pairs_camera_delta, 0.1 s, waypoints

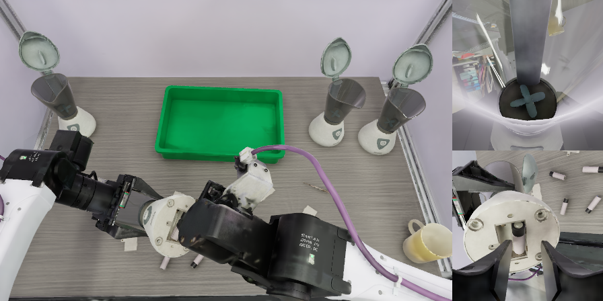R -56 127 546, -43 -18 89, 78 41 46, 33. L -139 126 622, 73 38 57, 30 -93 22, 61. Camera 850, 1 -50 -86

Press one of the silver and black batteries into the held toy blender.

R: position x=+12 y=+0 z=-18 rotation rx=+1.6 ry=-0.5 rz=+2.2 grip=+1 | L: position x=-3 y=+2 z=+4 rotation rx=+1.1 ry=-0.9 rz=+1.1 grip=-41
